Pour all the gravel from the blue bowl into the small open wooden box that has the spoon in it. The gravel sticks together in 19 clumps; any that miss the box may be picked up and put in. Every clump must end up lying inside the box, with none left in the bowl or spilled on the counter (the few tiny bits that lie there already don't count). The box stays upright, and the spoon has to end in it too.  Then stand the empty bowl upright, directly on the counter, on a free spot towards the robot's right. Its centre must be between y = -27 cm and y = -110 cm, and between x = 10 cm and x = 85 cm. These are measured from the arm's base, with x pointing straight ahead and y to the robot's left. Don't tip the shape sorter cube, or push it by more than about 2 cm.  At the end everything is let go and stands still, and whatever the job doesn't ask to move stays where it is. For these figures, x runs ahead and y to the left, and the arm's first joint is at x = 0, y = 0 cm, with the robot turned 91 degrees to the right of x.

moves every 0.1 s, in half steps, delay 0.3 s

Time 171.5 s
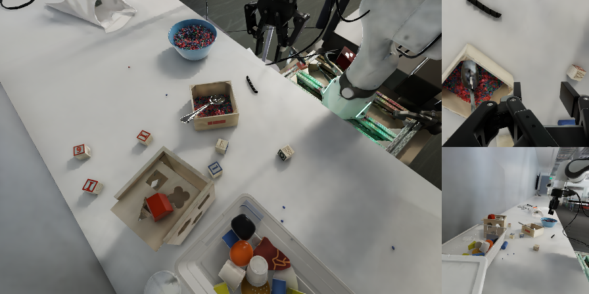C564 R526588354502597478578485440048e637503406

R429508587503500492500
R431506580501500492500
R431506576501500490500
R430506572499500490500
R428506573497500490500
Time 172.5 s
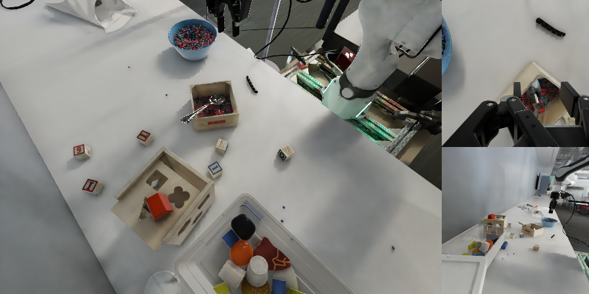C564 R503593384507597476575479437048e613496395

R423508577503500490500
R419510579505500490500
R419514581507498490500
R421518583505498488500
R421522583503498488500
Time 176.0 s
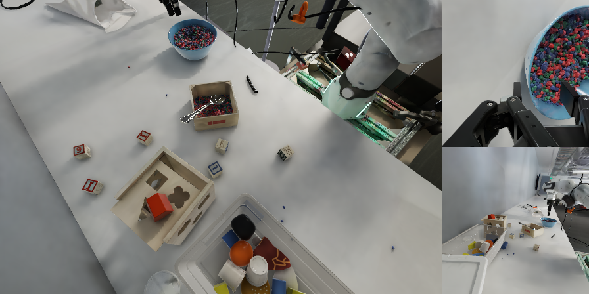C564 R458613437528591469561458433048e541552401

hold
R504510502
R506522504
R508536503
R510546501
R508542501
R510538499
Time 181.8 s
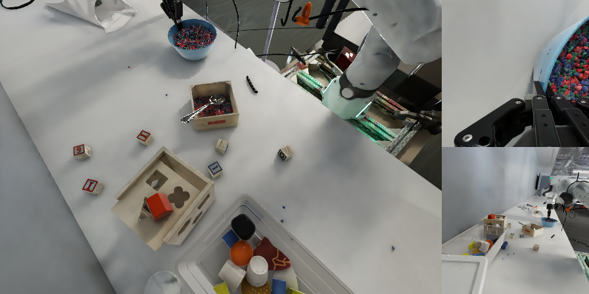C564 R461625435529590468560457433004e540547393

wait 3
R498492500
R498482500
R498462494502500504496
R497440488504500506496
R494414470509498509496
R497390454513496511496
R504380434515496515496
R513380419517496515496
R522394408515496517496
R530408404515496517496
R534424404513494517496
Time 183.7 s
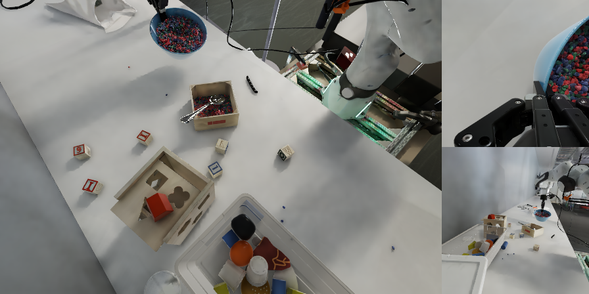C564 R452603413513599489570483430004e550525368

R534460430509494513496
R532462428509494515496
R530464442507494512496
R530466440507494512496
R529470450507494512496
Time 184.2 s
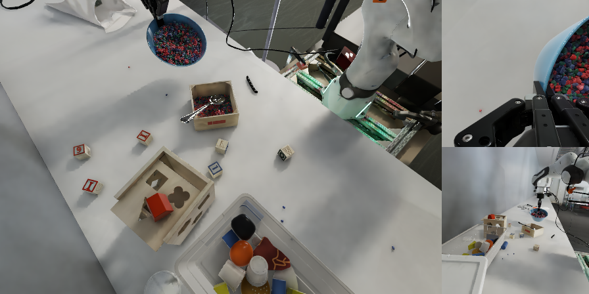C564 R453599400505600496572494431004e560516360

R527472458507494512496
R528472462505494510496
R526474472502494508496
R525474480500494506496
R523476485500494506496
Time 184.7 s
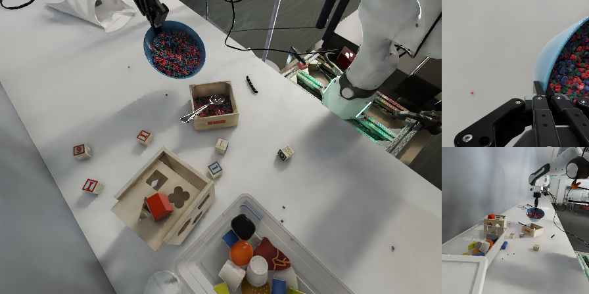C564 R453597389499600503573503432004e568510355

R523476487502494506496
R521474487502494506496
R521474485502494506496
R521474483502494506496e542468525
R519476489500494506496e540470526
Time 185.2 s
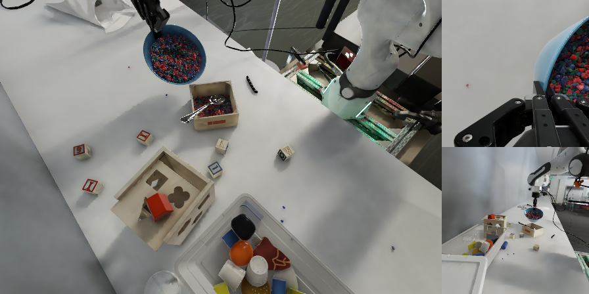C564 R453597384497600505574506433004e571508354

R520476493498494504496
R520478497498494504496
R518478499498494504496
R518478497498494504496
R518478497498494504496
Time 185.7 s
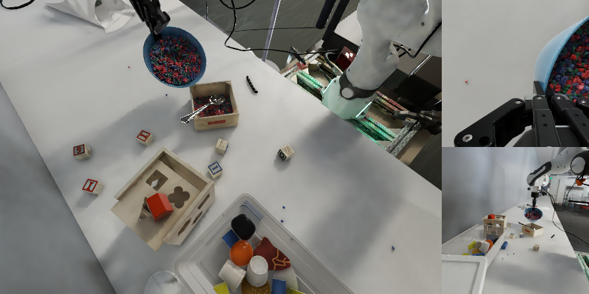C564 R454596382495600507574508433004e573507354

R516478495496496502496
R512480495496498502496
R506482498
R502488500
R498496500
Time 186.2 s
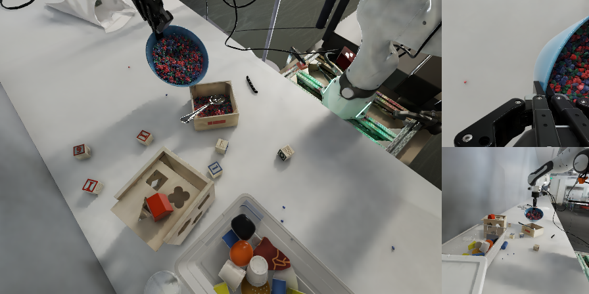C564 R455595382495600507575509434004e575506355

R496502502
R494504502
R494504502
R494502502
R494502502
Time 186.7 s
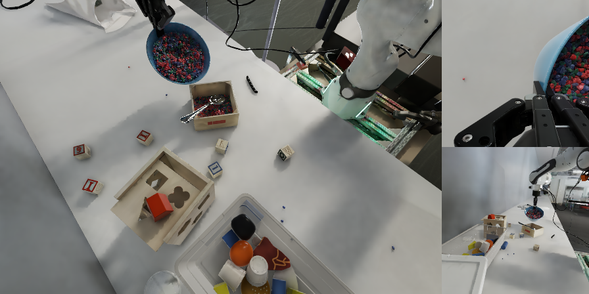C564 R457593381494600505575508434004e578504358

R502496498506500508496
R507490492513500513496
R523482481519500523496
R542474465520498527496
R555472454518498531496
R565476446514496533496
R565482444510494533496
R562482442508492536496
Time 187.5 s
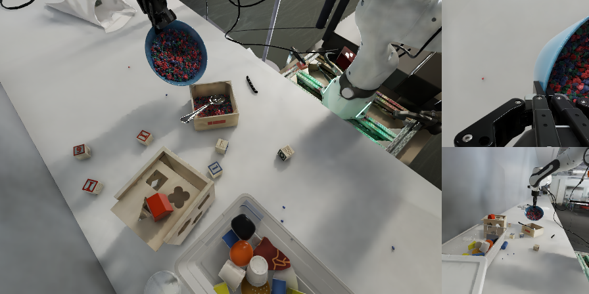C564 R457590381482596524572529437004e585500360

R557478444506492534496
R549474453508492530496
R540472467509494523496
R533472482511496519496
R528474492513500515496
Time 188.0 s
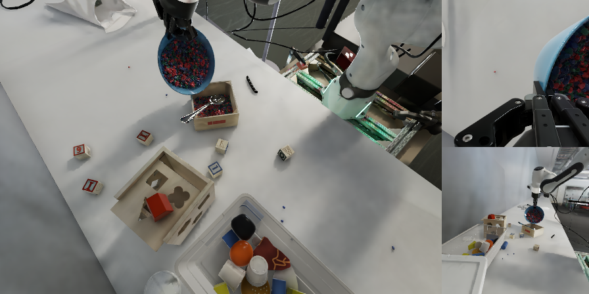C564 R466587372463585537564553444004e598495382

R524474499513500513496
R522476503513500511496
R522476505515500511496
R522476505515502511496
R524476502515502511496
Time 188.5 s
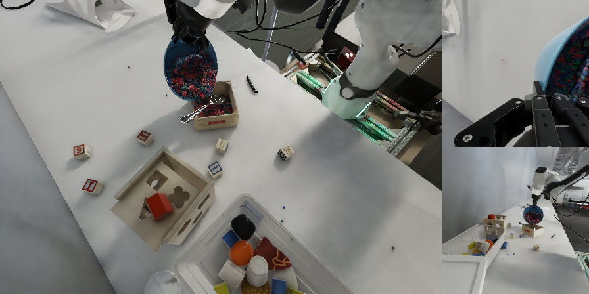C564 R471585366451577541558563449004e604495388

R522476503515502511496
R522476503515500511496
R520476507515500511496
R519474509515500511496
R519474511517502511496
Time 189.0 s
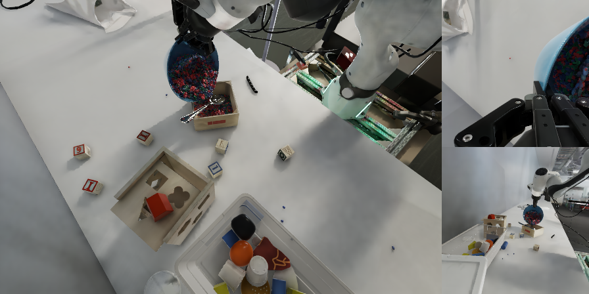C564 R473583363446571545552571453004e606495389

R517474511517502511496
R517474509517502511496
R517476509517502511496
R519480509517502511496
R521484511517502511496
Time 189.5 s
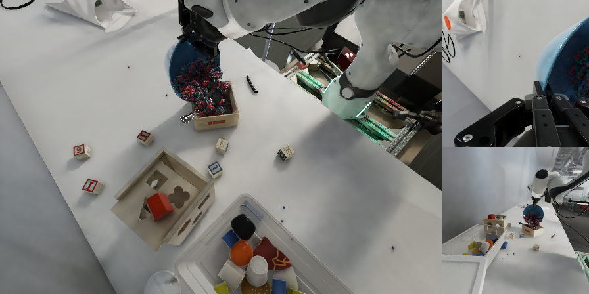C564 R475581362440563549547577457004e607495390

R523488511517502509496
R525492510517502509496
R525494510517502509496
R525496510519502509496
R527498510519502509496
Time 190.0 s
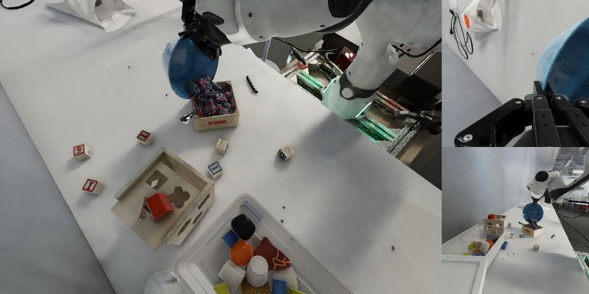C564 R477577360435554553539584462004e608495389

R529498510519502509496
R527500510516502507496
R527502510516504507496
R525500510516504507496
R525500510518504507496
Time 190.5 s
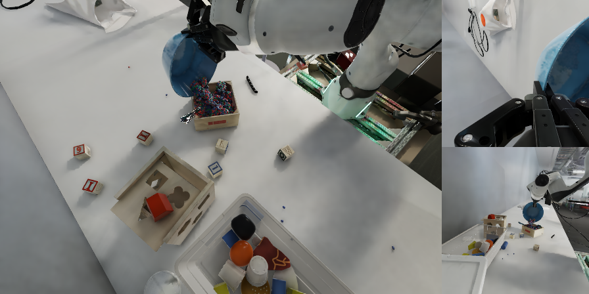C564 R479575358431545556532589468004e609494388

R521504511516502505496
R517508513512502501496
R513510515510502499496
R511510517510504497496
R509508517510504497496
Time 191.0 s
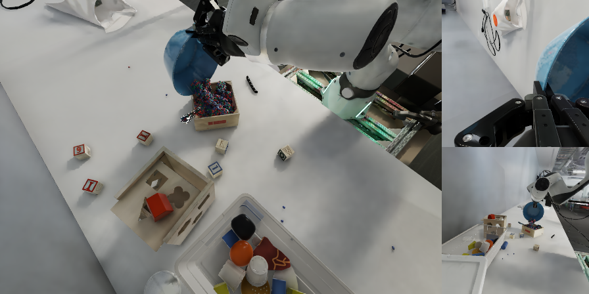C564 R481573356428538559526592473004e610494388

R511510517510504497496
R509510513508502496496
R505508510506502496496
R500506506
R498502504
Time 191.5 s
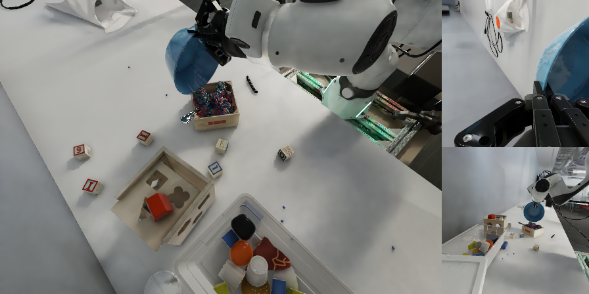C564 R482573357429536560526593474004e610494387

hold
hold
hold
hold
hold
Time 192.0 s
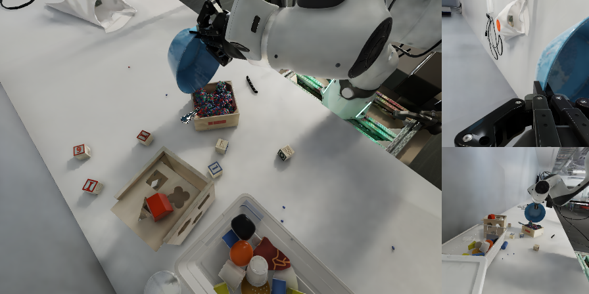C564 R483575359430536561527593476004e610494387

R487498509492500493496
R473498522487500487496
R454502539474500476496
R439508554466500466496
R432510562462500462496
R430510565460500462496
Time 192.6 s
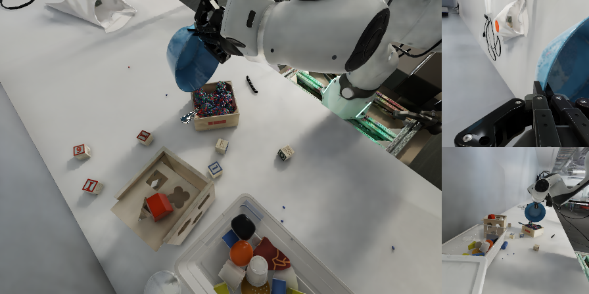C564 R481574360431539561530592475004e610494387

R432514560460498462496
R432520558460498462496
R429526555462498464496
R427530553464500464496
R427532551468500466496
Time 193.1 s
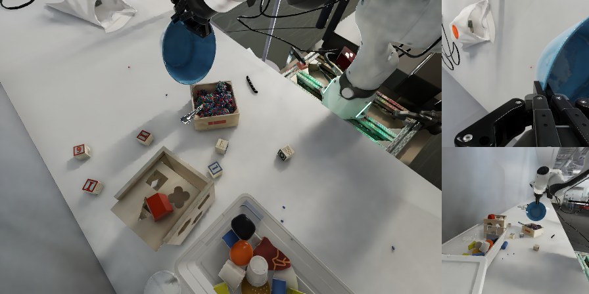C564 R470576374446568550551574455004e607495390

R427532549470500468496
R438518534483500481496
R440514536489502483496
R449508525493502488496
R446518539487502483496
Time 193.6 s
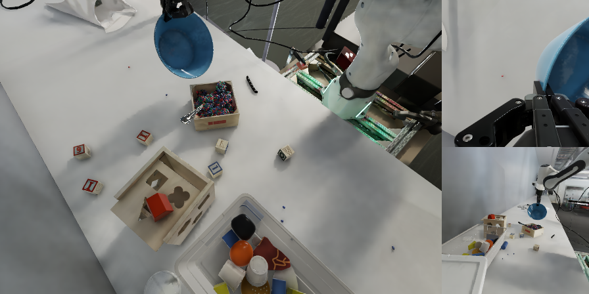C564 R462584385467590527567543439004e598496383

R445528556484502475496
R444540570480502467496
R442552572478502463496
R442560566476502461496
R445568558474502462496
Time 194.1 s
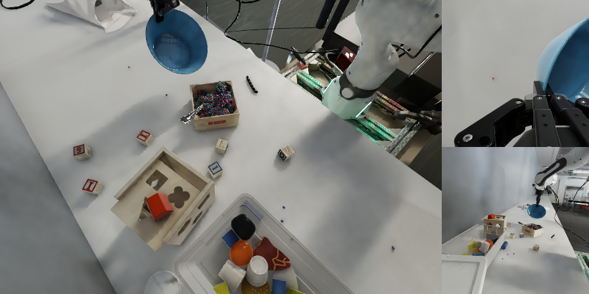C564 R456588390480597513572524435004e585500365

R447572553471502460496
R453578545471502460496
R455582543471502460496
R460586535476500465496
R466584528480500469496
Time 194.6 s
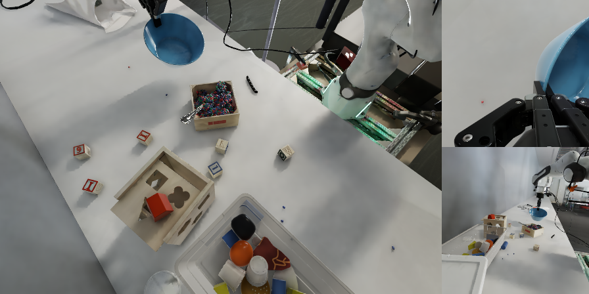C564 R450600401504600492573492433004e559517364

R471576522484500475496
R475548512493500484496
R478538507499502490496
R482530501504504494496
R486524497504506494496
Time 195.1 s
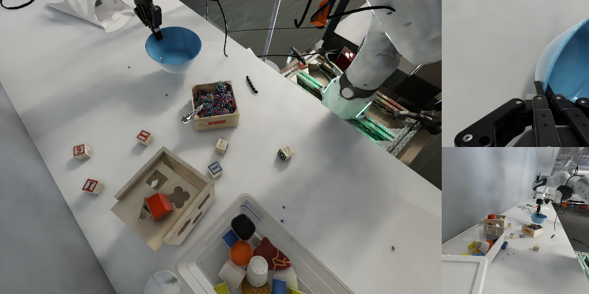C564 R447615407525593474570464438004e541540380

R490522497504508496496
R492522500502508496496e493530518
R494518502502508496496
R494516504504508498496
R494516506506508498496
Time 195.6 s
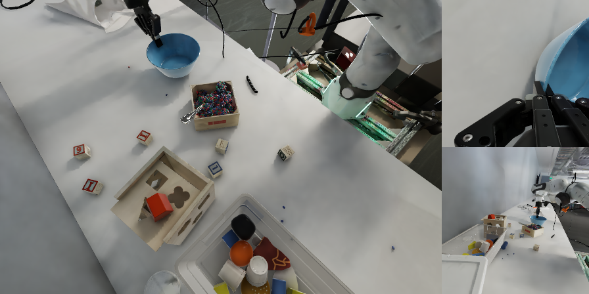C564 R446622407528592473570461440004e537550386

R494518506506508498496
R494516504506508498496
R494512506508508498496
R492508506508508500496
R493506508508508500496
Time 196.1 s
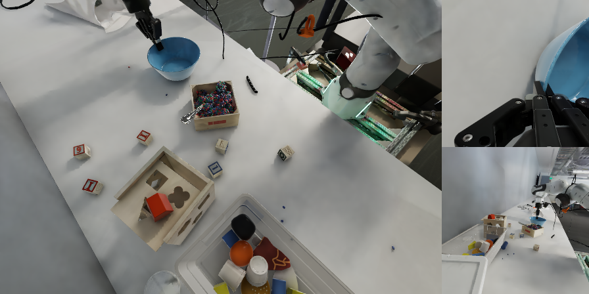C564 R446625407529591472570460440004e537552387

R493506508508508500496
R493506508508508500496
R492506506506506500496
R494506506506504500496
R496506506
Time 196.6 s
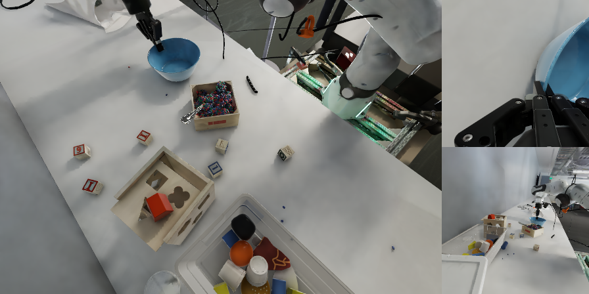C564 R446625407529591472569460440004e537553387

R498506504
R498506502
R498506502
R500506502
R500506502
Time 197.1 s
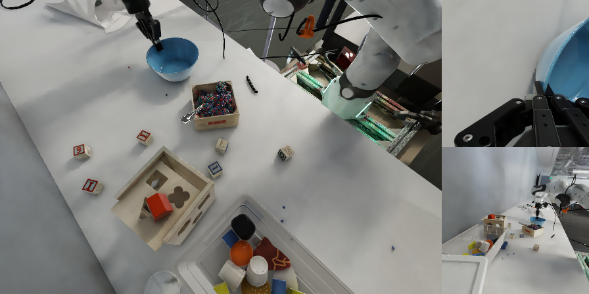C564 R445625407528592473567461437004e537553387

R500506502
R500506502
R500506502500500500540
R502506502500500500540
R502506500500500500540
R504496498498500498540
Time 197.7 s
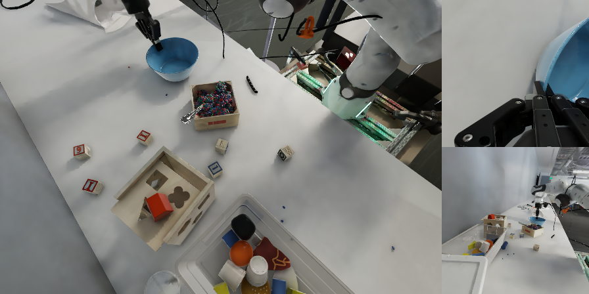C564 R445625407528592474567461437004e537553387

R502486496498500500540e502496502
R502482496498500500540
R504482496498500500540
R506484498498500500536
R506488498498500498527
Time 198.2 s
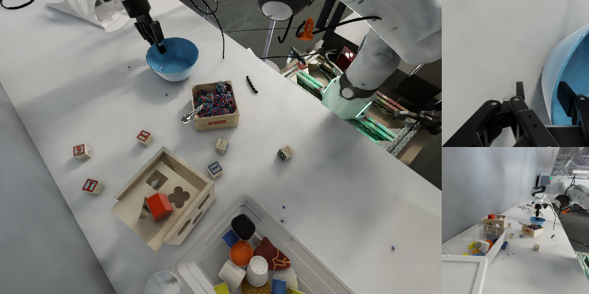C564 R444628408528592475567462436047e536554387

R508492498498500498517e502496502
R508496498498500498508
R504498498
R504500498
hold
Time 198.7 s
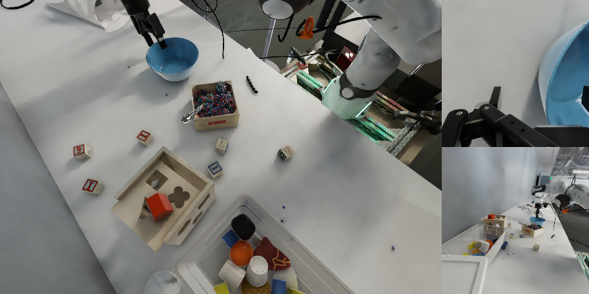C564 R444626408528592474567462437088e537554387

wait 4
R498488502
R494476504
R489444509
R483418513
R483406515504502508500
R487438515506500508500
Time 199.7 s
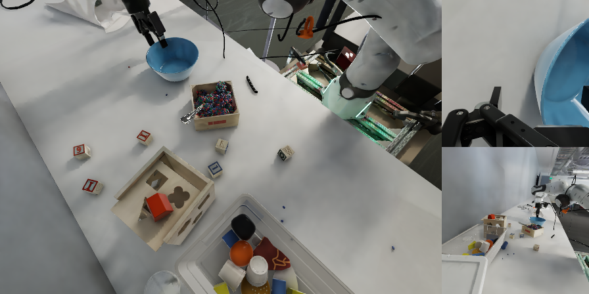C564 R445624407529592473567460437088e537554388

R489474509506500504500
R492502500506498502500
R492516499
R494520500506498500500
R494518500
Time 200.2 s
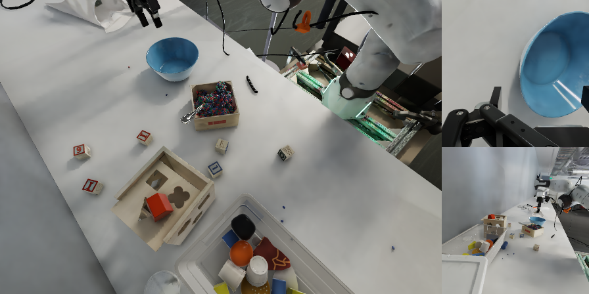C564 R444609409526592472568462437088e538555395

R494514500
R492504500
R494494502
R496488502
R498490502
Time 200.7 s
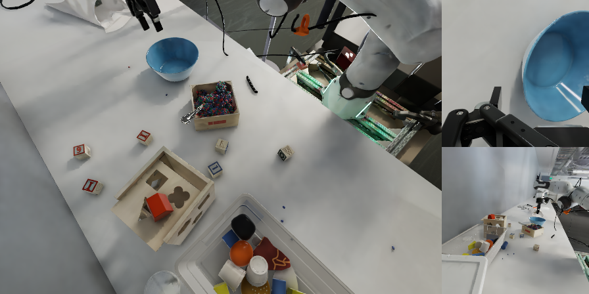C564 R444612409527592473567462437088e537558395

R500494500
hold
hold
R500504496
R498502496
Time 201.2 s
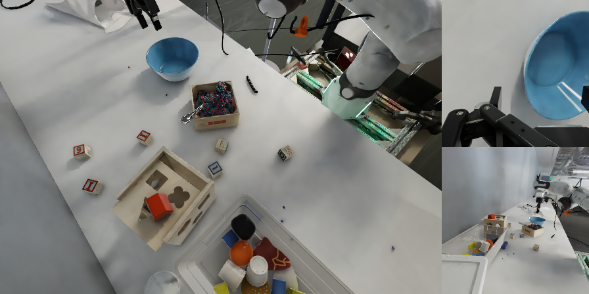C564 R443610409526593475568464436088e537559396

R498500494
R498498494
R498498496
hold
hold
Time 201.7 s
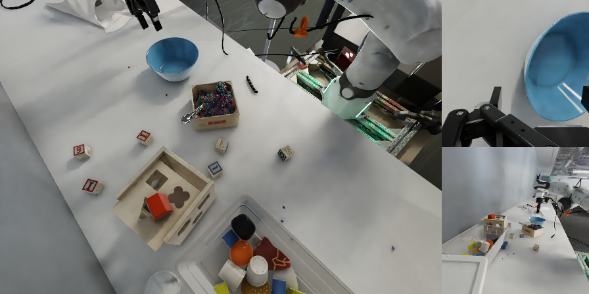C564 R443611409526593474568464436088e537560396

hold
hold
hold
hold
hold
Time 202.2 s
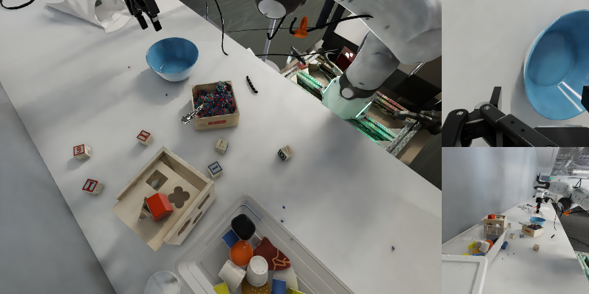C564 R443611409526593474568463437088e537560396

hold
hold
hold
hold
hold
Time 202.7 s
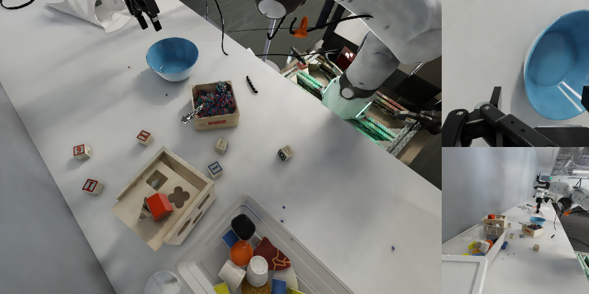C564 R443611409526593474568463437088e537560396

hold
hold
hold
hold
hold
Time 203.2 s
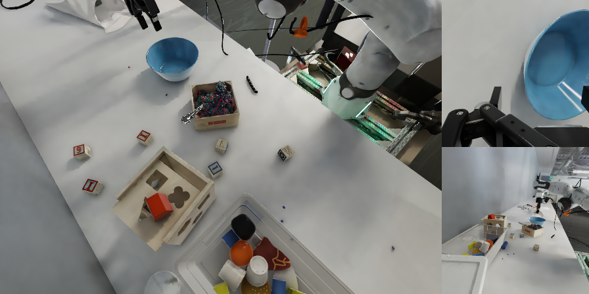C564 R443611409526593474568463437088e537560396

done
